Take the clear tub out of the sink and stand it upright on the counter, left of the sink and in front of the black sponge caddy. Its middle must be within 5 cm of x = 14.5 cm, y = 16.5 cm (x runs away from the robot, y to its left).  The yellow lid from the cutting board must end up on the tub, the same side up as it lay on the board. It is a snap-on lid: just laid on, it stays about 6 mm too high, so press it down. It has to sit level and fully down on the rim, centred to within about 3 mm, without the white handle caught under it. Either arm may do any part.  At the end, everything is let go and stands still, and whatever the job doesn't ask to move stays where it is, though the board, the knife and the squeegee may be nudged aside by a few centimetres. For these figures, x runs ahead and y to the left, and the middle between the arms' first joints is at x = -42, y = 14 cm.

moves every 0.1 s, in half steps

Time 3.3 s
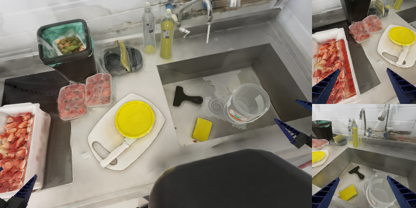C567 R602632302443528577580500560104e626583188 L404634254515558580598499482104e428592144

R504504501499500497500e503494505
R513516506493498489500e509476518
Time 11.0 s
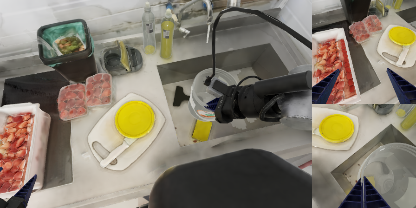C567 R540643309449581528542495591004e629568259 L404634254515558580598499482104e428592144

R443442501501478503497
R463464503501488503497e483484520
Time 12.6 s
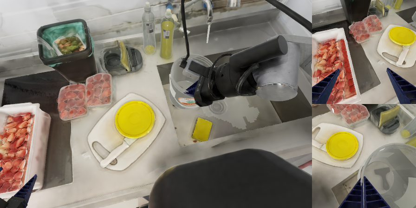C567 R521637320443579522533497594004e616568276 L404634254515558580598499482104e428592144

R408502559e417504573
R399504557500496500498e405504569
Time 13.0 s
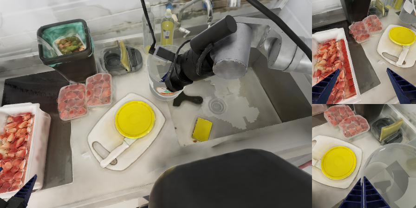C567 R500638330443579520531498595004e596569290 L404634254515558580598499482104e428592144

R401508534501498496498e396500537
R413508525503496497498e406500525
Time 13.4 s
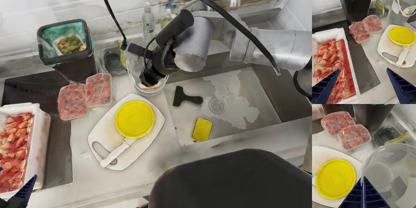C567 R484639335444580520529496596004e580569295 L404634254515558580598499482104e428592144

R467504506e463500503
R491502503e487500502
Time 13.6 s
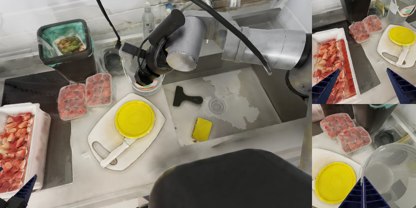C567 R480640336445581521529496595004e576569295 L404634254515558580598499482104e428592144

hold
hold
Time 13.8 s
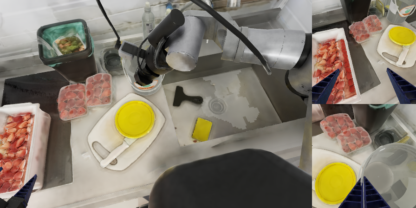C567 R480639336444581521529496595004e575569295 L404634254515558580598499482104e428592144

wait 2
R500504500
R500506500
R498508499
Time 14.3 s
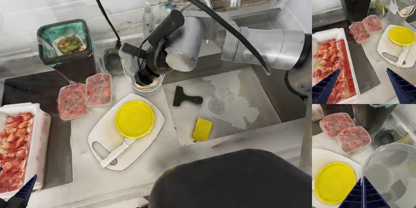C567 R480640336445581521529495595004e575569295 L404634254515558580598499482104e428592144

R498508499
R498508499
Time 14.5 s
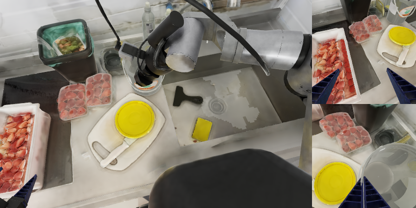C567 R480641336445581521529495596004e575569295 L404634254515558580598499482104e428592144

R500508500
R501508498
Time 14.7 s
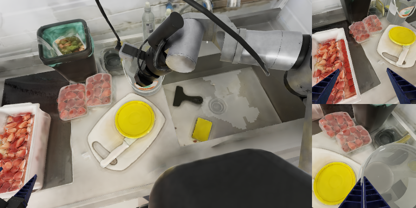C567 R480641336445581521529495596004e575570295 L404634254515558580598499482104e428592144

R501508498
R498506499
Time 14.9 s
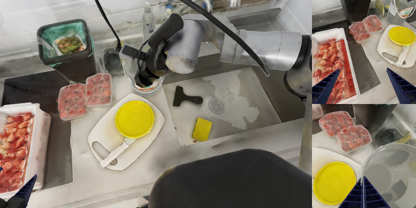C567 R480642335445581521529495596004e575570295 L404634254515558580598499482104e428592144

R500506500
R500508500
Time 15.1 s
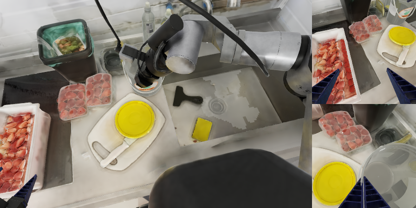C567 R480642336445581521529495596004e575570295 L404634254515558580598499482104e428592144

R500508500
R500508500
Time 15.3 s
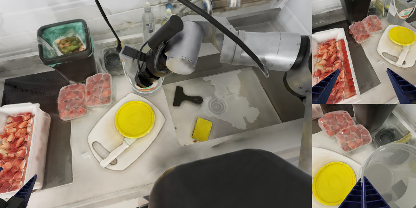C567 R480643336445581521529495596004e575570296 L404634254515558580598499482104e428592144

R500510500
R500500500
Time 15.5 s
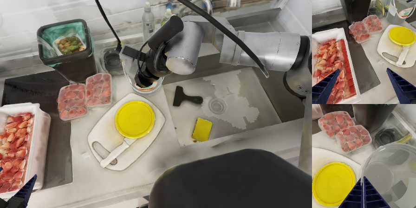C567 R480643336444580521529495596004e575570296 L404634254515558580598499482104e428592144

hold
hold
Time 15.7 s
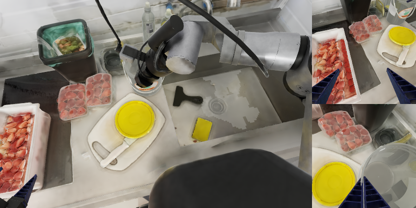C567 R480643336445581521529495595004e575570296 L404634254515558580598499482104e428592144

hold
hold
R498502499500500500540
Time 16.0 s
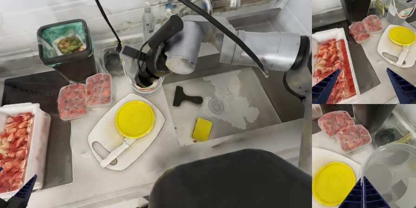C567 R480643336445581521529495596009e575570296 L404634254515558580598499482104e428592144

R498500499500500500540
R500500500500500500540
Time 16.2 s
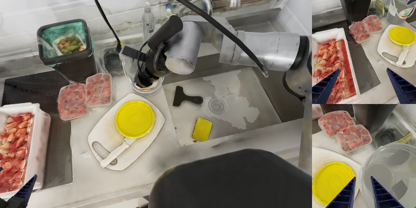C567 R480643336445581521529495596040e575570296 L404634254515558580598499482104e428592144

R500498500502500501540
R507462498500500500540
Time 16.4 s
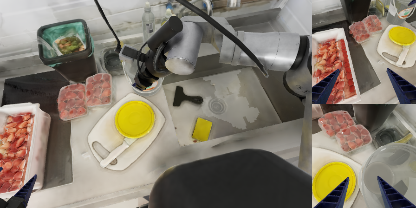C567 R480642335445581520529496596070e575569295 L404634254515558580598499482104e428592144

R511424497499500502540
R515432500501500503525
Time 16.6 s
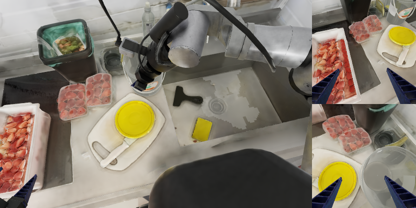C567 R482634335444580521529496596097e577567294 L404634254515558580598499482104e428592144

R520468496501500503510
R526488491
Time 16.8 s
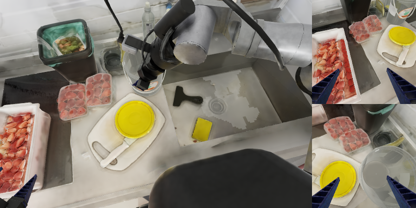C567 R483632335444580521529496596103e579566294 L404634254515558580598499482104e428592144

R524486491
R522484490
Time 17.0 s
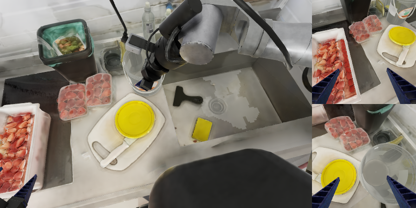C567 R487631334444580521529496596103e583565293 L404634254515558580598499482104e428592144

R524484491497500501500
R519488493
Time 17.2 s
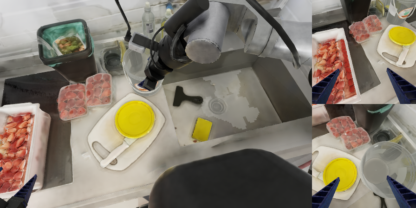C567 R489629333443580520529497596103e585564292 L404634254515558580598499482104e428592144

R521488494
R524488491
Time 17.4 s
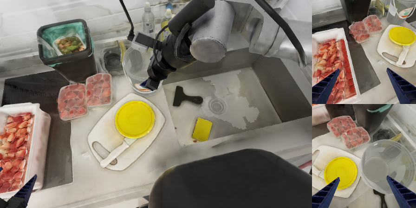C567 R491628332443580520529497596103e587564291 L404634254515558580598499482104e428592144

R524486491499498502500
R522486490
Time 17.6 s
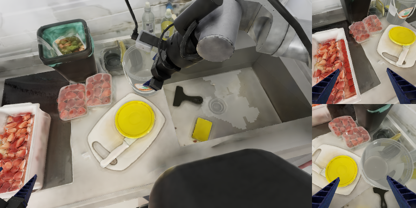C567 R493627332443580519529497596103e589563290 L404634254515558580598499482104e428592144

R523488493
R523488493
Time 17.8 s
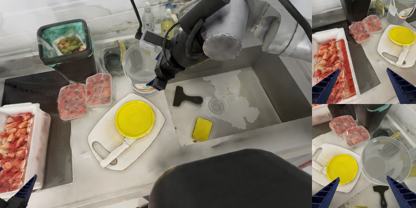C567 R496625331442580519529498596103e592563289 L404634254515558580598499482104e428592144

R521488494499500502500
R512492495
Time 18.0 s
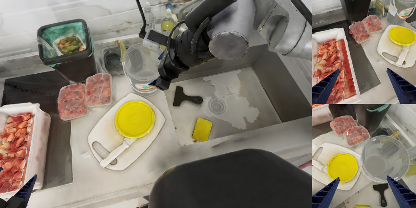C567 R497624330442579519529498596103e594563289 L404634254515558580598499482104e428592144

R510494495
R513494493
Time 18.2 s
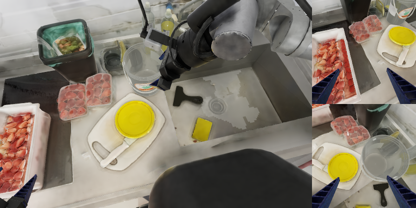C567 R499623330442579519529498596103e595562288 L404634254515558580598499482104e428592144

R514492494
R514492496
